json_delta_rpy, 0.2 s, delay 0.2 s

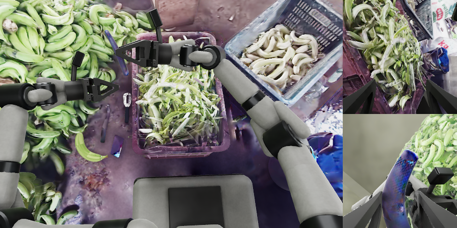R 500 230 562, -13 95 27, 58 30 -76, 42. L 465 280 424, 29 -86 -43, -40 -51 76, 62. Camera 177 114 1032, 31 -3 -95, -2 -100 3

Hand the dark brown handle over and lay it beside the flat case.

{"right": {"grip": 0.00}, "left": {"position": {"x": -4.2, "y": 0.7, "z": 38.9}, "rotation": {"roll": -3.6, "pitch": -3.7, "yaw": -1.1}}}
